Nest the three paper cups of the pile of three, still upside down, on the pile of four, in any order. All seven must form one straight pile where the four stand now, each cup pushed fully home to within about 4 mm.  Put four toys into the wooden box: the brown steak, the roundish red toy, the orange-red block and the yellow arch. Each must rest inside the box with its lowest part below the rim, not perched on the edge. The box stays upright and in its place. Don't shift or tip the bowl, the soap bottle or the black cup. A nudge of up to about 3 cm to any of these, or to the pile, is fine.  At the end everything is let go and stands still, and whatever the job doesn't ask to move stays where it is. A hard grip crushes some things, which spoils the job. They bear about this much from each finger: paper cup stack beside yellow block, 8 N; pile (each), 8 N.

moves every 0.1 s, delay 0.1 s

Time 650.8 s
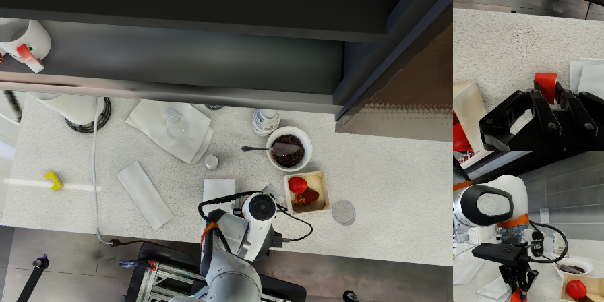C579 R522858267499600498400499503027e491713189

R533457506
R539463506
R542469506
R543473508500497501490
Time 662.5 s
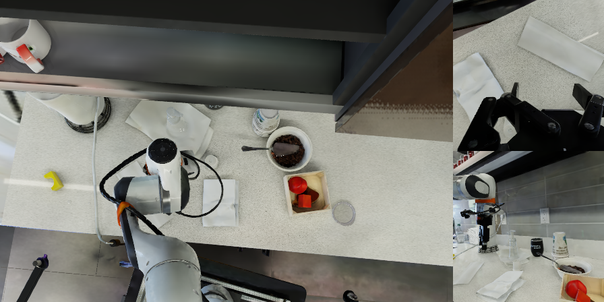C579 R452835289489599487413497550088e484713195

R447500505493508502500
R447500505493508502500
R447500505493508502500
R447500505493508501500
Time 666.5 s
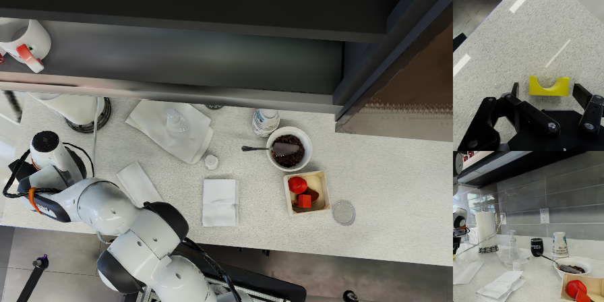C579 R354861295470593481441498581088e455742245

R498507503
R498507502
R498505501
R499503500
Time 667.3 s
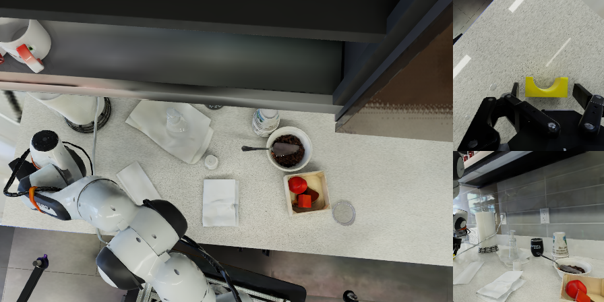C579 R353863296471594481442499582088e454744246

R502499498
R502499498
R502499498
R502499499
R502498499
R502498499
R501498499
R501498500
R501498500
R501498500
R501498500
hold
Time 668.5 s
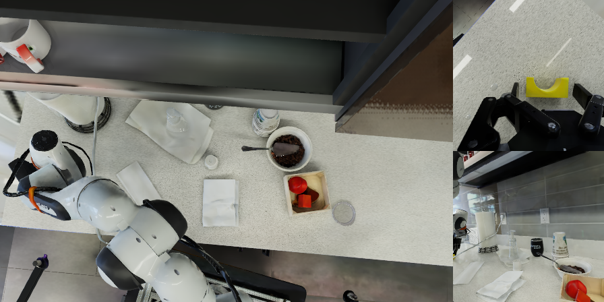C579 R353863296471594480442499581088e454743246

hold
hold
hold
hold
R501501499500500500460
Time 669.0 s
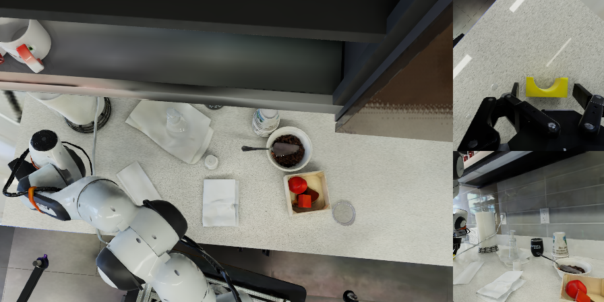C579 R353863296471594480442499581088e454743246

R501501499500500500460
R501501499500500500460
R501501499500500500460
R501501499500500500460
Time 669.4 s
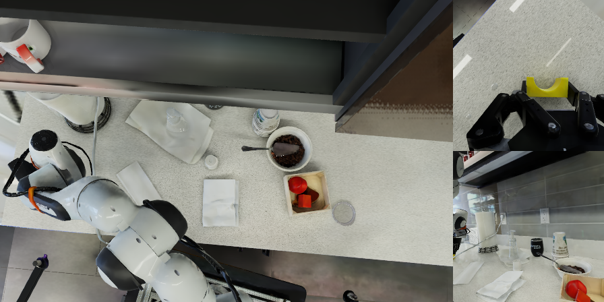C579 R353863296471594480442499581063e454743246

R501501499500500500460
R501501499500500500460
R501501499500500500460
hold
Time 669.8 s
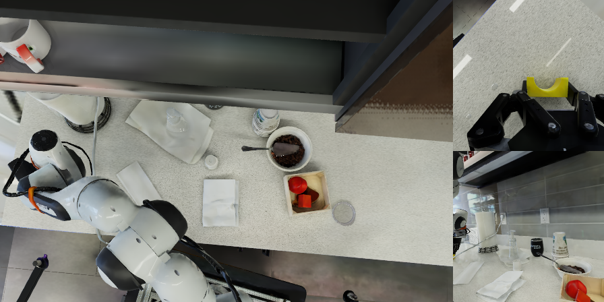C579 R353863296471594480442499581062e454743246

hold
R506486503
R512471506
R519460506
R524452505
R533447499500501501490
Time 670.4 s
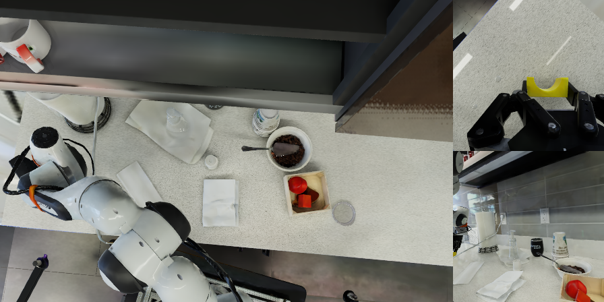C579 R357857298472594481443499582062e457739244

R541444495500501502490
R549444492500501502490
R553443491500501502490
R551451490500501502490
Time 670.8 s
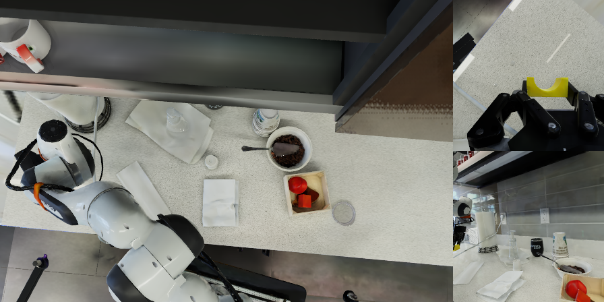C579 R369842299471594482446500584062e465730236

R547459490
R543467490501500502490
R542477491501501502490
R543484492
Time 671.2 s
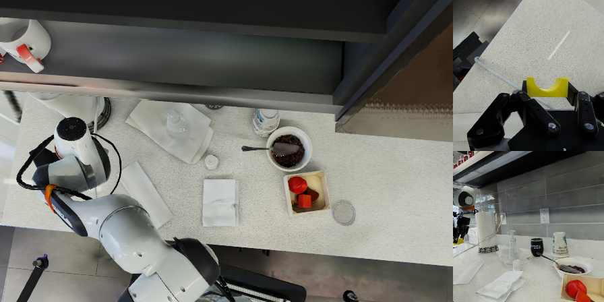C579 R384831297471594483448500586062e472721224

R544488493500501502490
R545491495
R544492496501501503490
R543493496501501503490
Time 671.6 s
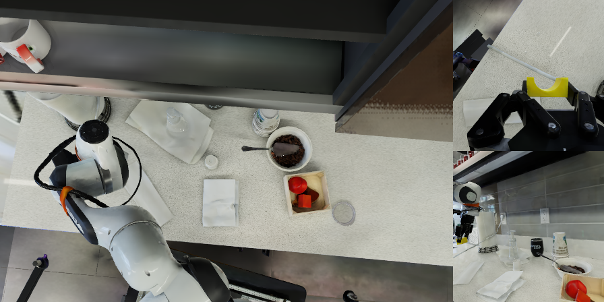C579 R399830296471594483451501587062e477717216

R543493496501501503490
R543493496501500503490
R542493497502500503490
R542494497502500503490
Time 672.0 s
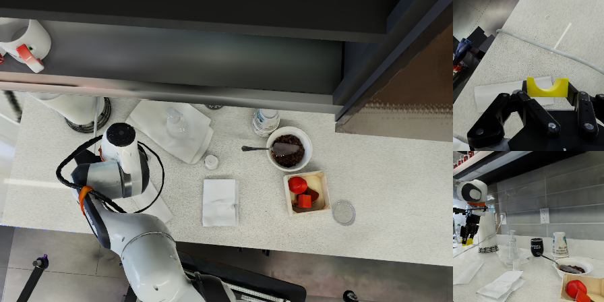C579 R416830294471594484455501589062e480715208

R541494497502500503490
R541494497502500503490
R541494498502501503490
R541493499501501503490
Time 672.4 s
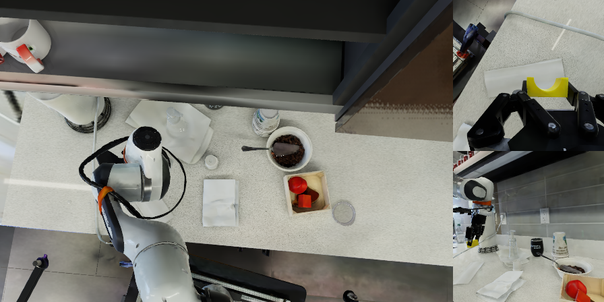C579 R431831293470594485458501591062e483713202

R541493500501500503490
R541493501502500503490
R541494501502500503490
R541495501502500503490
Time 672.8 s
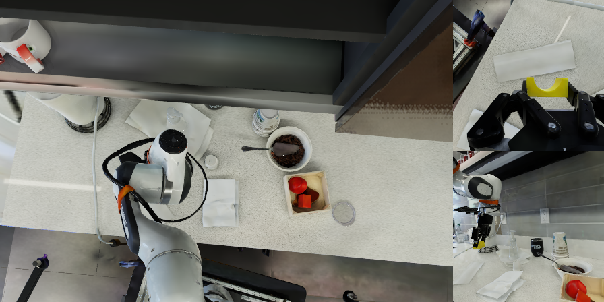C579 R446832292469594486461501592062e485713198

R542495501502500502490
R543495502
R544494502502500501490
R545495503
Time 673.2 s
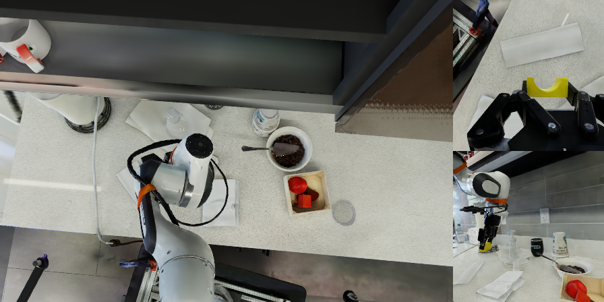C579 R460833291468594487464501593062e486713195

R546495503502500501490
R546495503
R547495504502499501490
R547495504502499500490
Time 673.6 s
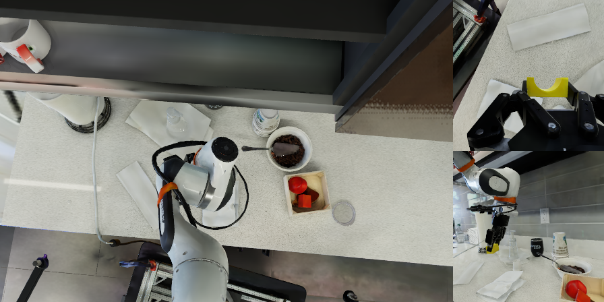C579 R474833289466593488468501595062e488713193

R547496504502499500490
R548496504502499500490
R548496504502500500490
R549497505
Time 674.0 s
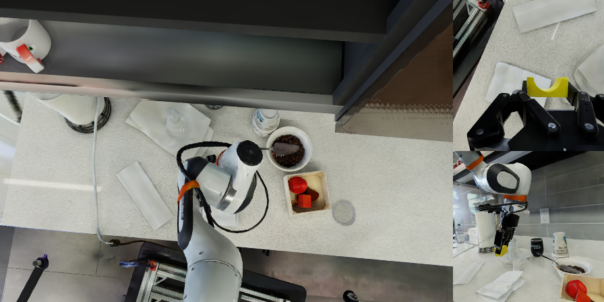C579 R487834288466593489470500595062e489713193

R549497506502499500490
R550498507502499500490
R550498508501499500490
R552499510501499500490
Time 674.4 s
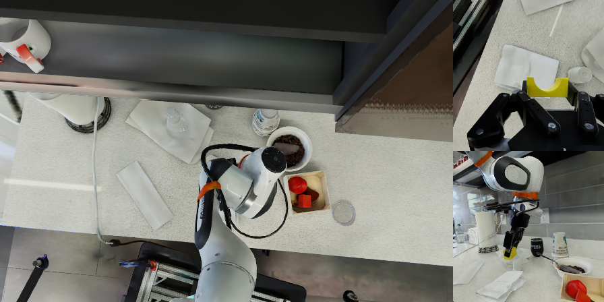C579 R501834286466594492474499596062e491713193

R553499511500499500490
R554500512500499500490
R555500512500499500490
R556501512500499500490
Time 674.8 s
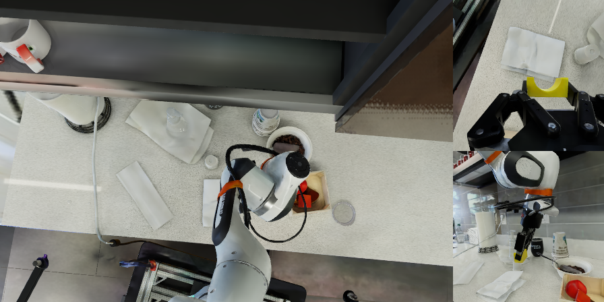C579 R515834285465594493477498597062e493713195

R556501512500499500490
R557502512500499500490
R557504512499499499490
R558505512499499499490
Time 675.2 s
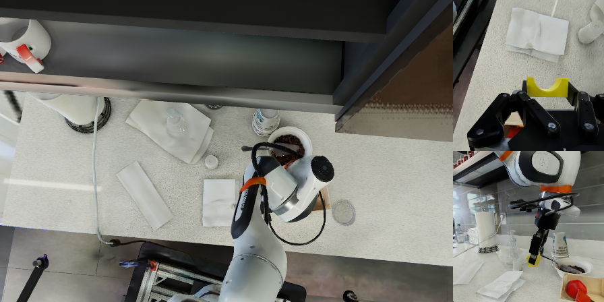C579 R531835284465593495481498598062e497713201

R558507511499499499490
R559508511
R559508511499499500490
R559509511
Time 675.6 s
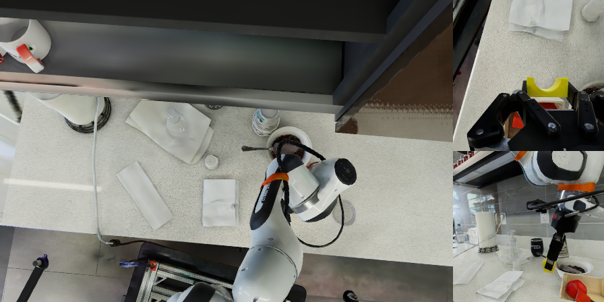C579 R544837284465594496483498599062e501715206

R559509511499499500490
R555509512
R544507512500498500490
R538506513
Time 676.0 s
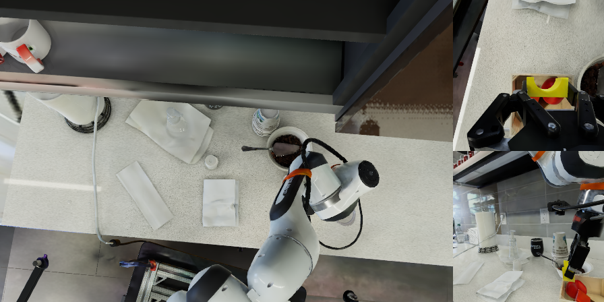C579 R558840283465594496486499599062e506717213

R533505514501498500490
R530503514
R527503514
R524502514
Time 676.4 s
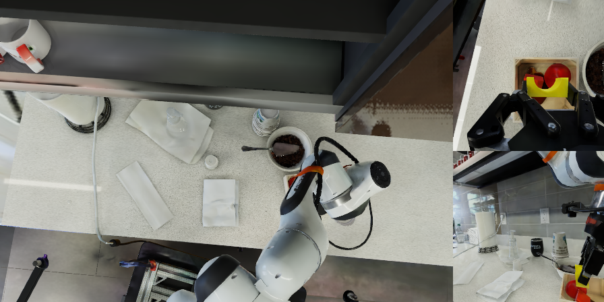C579 R565841282466594495487500599062e509719217

R521502514501498501490
R520502514
R519502514
R519502513
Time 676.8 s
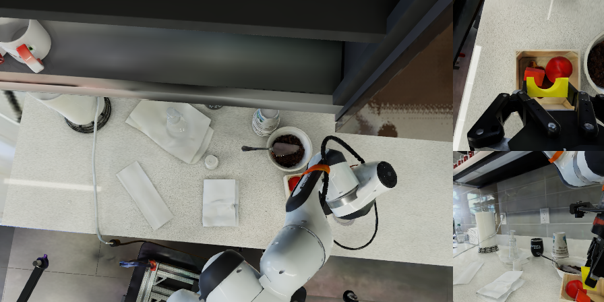C579 R569842282465594495488500599062e511720219

R518502513
R515502513502498500490
R513501513502498500490
R511501513502497500490
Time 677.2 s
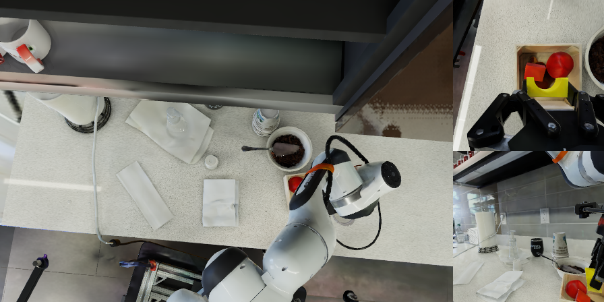C579 R571842282465594495488501599062e512721220

R510500514502497500490
R510500514502497500490
R510500514502497500490
R508501512
R506501508
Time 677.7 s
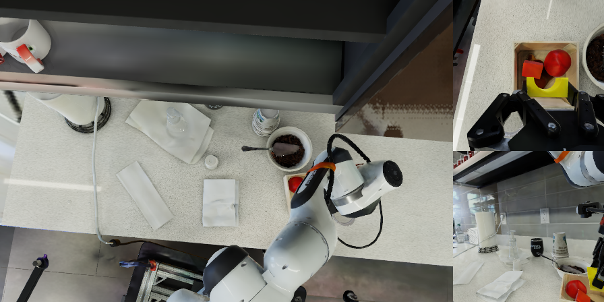C579 R573842284466594496487499599062e513721221

R503501504
hold
hold
R499498499
